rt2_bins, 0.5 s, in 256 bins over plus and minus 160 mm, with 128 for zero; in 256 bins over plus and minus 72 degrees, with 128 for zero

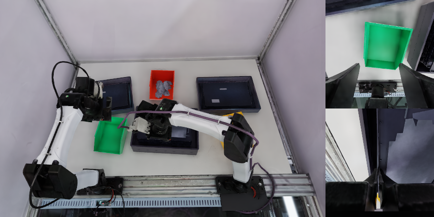R 175 15 123, 1 17 -99, 100 -9 0, 2. L 250 296 180, 40 0 -92, -1 -100 0, 79. Camera -174 -1 953, 52 3 -85, -1 -100 -3

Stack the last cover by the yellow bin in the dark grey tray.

0 129 127 123 128 128 128 255 128 128 128 128 128 128 18
